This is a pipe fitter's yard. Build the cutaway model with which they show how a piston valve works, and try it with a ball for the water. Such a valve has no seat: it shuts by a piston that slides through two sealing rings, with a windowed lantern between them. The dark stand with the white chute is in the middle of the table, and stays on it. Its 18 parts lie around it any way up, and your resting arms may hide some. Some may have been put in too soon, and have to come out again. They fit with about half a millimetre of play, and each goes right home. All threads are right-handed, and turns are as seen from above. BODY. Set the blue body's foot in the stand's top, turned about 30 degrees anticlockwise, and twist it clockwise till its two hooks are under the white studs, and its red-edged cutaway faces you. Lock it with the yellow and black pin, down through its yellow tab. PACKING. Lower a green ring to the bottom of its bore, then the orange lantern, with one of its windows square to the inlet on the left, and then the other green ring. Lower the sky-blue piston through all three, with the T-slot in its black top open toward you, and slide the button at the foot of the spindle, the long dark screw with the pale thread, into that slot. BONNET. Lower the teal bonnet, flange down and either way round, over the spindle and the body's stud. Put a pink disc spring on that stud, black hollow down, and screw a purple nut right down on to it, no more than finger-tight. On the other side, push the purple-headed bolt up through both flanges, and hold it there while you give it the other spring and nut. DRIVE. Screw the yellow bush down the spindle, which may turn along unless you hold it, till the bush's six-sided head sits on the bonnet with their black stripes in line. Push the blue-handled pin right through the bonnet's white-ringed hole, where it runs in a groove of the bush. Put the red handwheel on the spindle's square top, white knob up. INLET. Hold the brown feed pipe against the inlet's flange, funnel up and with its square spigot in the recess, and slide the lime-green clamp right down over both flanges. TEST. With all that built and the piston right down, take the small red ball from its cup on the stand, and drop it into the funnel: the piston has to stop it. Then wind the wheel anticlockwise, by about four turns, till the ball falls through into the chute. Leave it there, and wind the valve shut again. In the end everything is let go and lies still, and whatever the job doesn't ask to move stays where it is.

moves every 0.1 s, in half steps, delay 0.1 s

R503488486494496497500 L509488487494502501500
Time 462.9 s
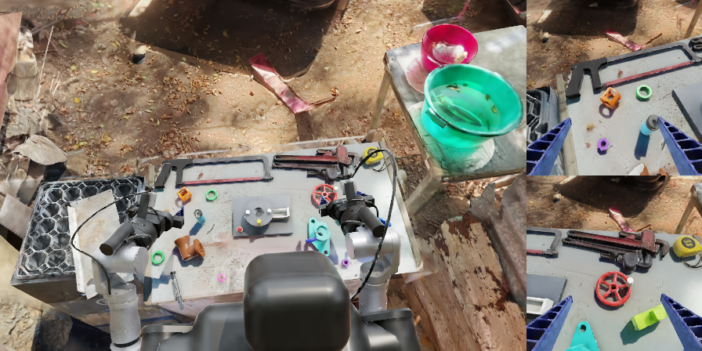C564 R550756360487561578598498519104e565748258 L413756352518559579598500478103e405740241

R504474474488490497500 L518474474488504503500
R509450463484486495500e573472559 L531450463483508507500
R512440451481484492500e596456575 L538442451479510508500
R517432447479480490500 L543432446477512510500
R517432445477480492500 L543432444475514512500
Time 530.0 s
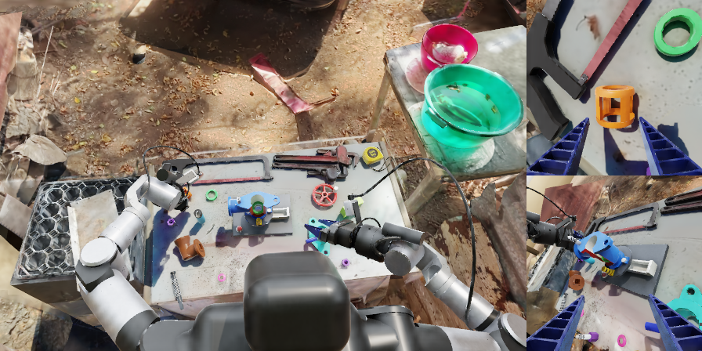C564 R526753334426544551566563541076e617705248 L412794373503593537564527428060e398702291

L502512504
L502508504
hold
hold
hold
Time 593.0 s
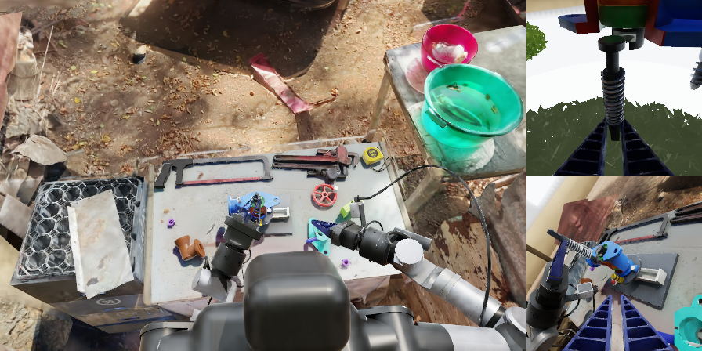C564 R527750334422532553558567545012e620698250 L487737349545475586411500546018e435749226

L500496500
L500496500
hold
hold
hold
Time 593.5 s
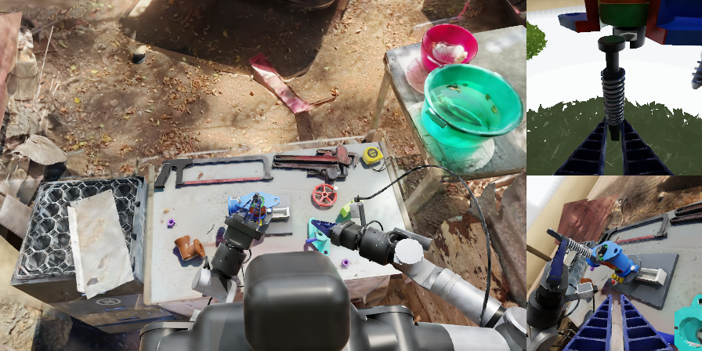C564 R527750334422532553558567545012e620698250 L487737349545475586411500546018e435749227

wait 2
L500502502
L500504504
L498508504
L496508504496500502490
L498506504
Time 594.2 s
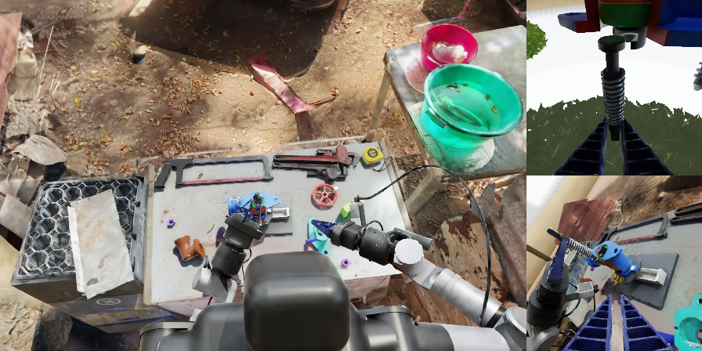C564 R527750334422532553558567545012e620698250 L487738349545475586411500546018e435749227

hold
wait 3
L500502502
L500500504
L499502506
L497502506
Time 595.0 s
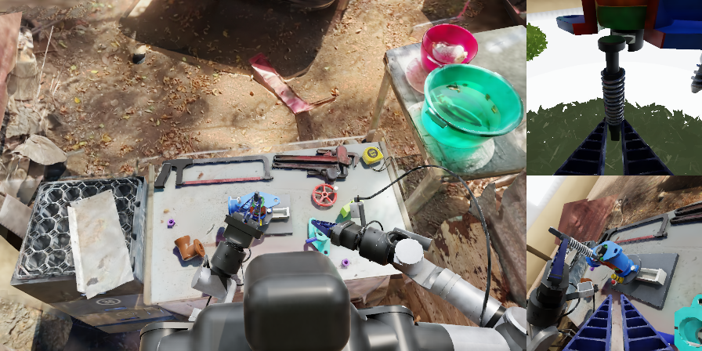C564 R527750334422532553558567545012e620698250 L487737350545476586412500547018e434749228

L497502506
L497502508
L497504510
L497504514
L497504512
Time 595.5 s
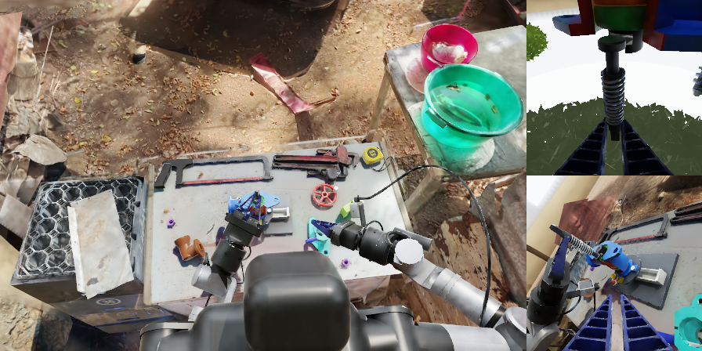C564 R527750334422532553558567545012e620698250 L487737352545476586412500547018e434749229

L497502512
L497502512
L497502510
L497502512e493500513
L497502514e493502515
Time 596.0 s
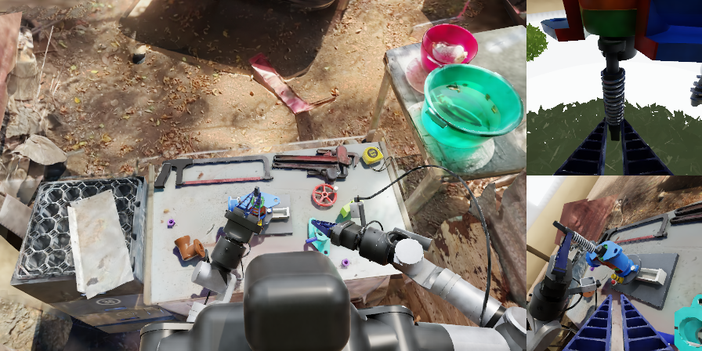C564 R527750334422532553558567545012e620698250 L486737354545476586411500546018e434750232

L501502510
L500502504
hold
hold
hold
L498502500502500500514
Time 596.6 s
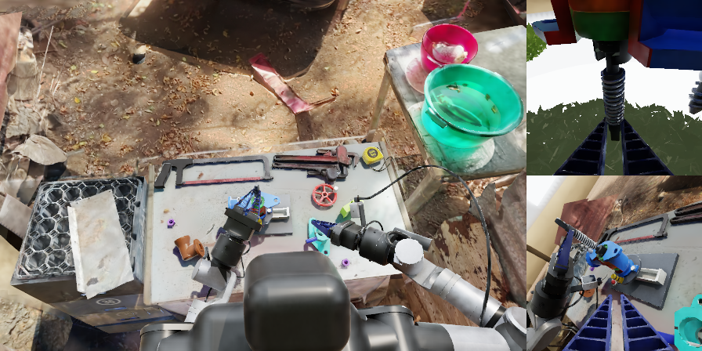C564 R527750334422532553558567545012e620698250 L486737356545476586412500547018e433750234

L498500500502500500514
L500500502500500500511
hold
hold
hold
